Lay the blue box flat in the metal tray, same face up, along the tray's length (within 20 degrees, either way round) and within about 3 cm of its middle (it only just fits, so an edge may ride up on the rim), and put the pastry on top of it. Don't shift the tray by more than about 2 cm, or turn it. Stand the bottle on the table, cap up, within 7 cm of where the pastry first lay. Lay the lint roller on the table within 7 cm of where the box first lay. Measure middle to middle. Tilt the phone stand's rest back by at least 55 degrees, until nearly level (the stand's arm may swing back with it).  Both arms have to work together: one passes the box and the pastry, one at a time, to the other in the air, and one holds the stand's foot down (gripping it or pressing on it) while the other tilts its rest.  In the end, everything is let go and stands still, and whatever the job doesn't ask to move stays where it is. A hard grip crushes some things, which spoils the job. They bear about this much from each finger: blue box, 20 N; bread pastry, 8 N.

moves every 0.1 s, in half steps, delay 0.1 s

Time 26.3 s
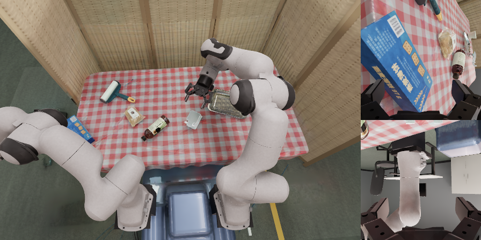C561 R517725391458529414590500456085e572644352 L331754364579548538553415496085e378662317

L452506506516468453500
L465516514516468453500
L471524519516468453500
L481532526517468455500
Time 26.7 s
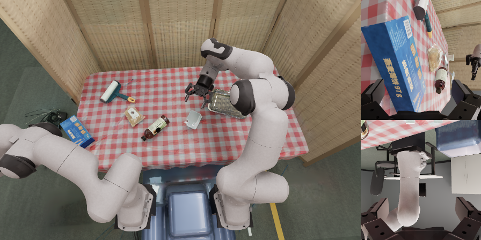C561 R517725391458529414590500456085e572644352 L325759361580529553532405504085e370675309

L485536531517468455500
L491534535516472462500
L492528536517478470500
L492516536517482479500
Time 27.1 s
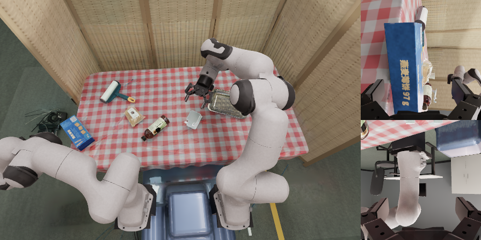C561 R517725391458529414590500456085e572644352 L326768361575512565510401507085e366686304

L487502534516486486500
L486494533514490492500
L483490532514492496500
L481490531514492498500
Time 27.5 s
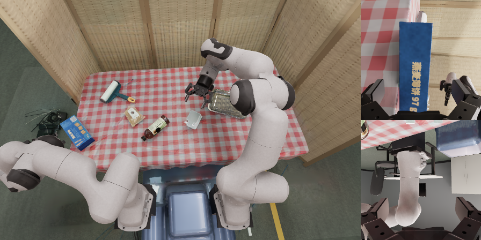C561 R517725391458529414590500456085e572644352 L328774363573505569501400506085e365691304

L482492532514490498500
L483496532514490498500
L483496530514490498500
L482494528515492500500
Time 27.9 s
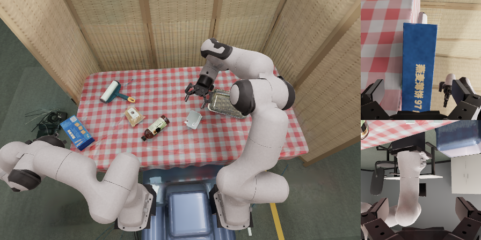C561 R517725391458529414590500456085e572644352 L328775364572504569500400506085e365692304

L482492528513492501500
L479486527514492502500
L478482525514492502500
L478480525514492502500
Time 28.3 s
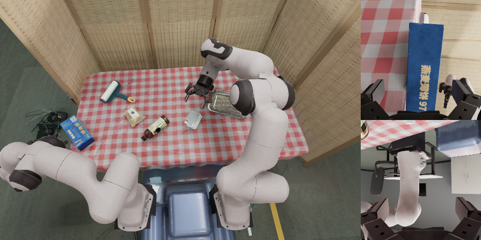C561 R517725391458529414590500456085e572644352 L329777365572504570499400506085e365694304

L478480523514492502500
L478480523514492502500
L478480525514492502500
L482484519512496501500
L490490511509498500500
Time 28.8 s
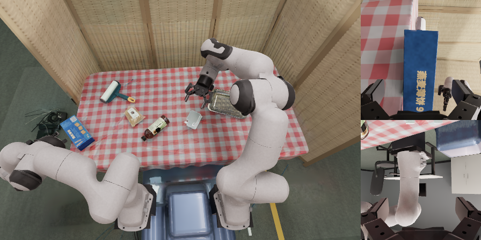C561 R517725391458529414590500456085e572644352 L327775367570502571499400504085e365694304

L495496504506500499500
hold
L503500497
hold
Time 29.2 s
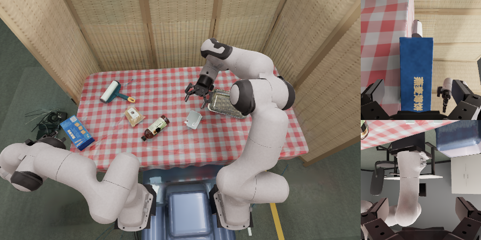C561 R517725391458529414590500456085e572644352 L326775368569500572500400500085e365696303

hold
L500496500
hold
hold
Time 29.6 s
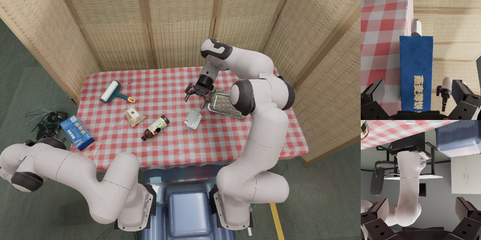C561 R517725391458529414590500456085e572644352 L326775368570499572499400500085e365696303

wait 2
L507500506
L510500513
L523500527498504501500
L534502542
L545504552498506501500
L551506556496506502500
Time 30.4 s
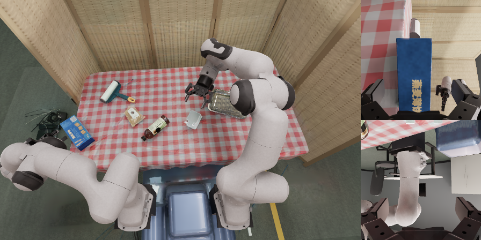C561 R517725391458529414590500456085e572644352 L328774371571498571499400499085e366696304

L545504548
L537502534
L525498517
L516496506497496503500
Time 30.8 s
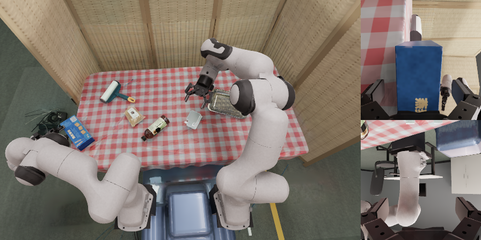C561 R517725391458529414590500456085e572644352 L333775378573498568498400499085e367696308

L509496500498496505461
L509496500498496505461
L509498500500496504463
L509498500500496504479
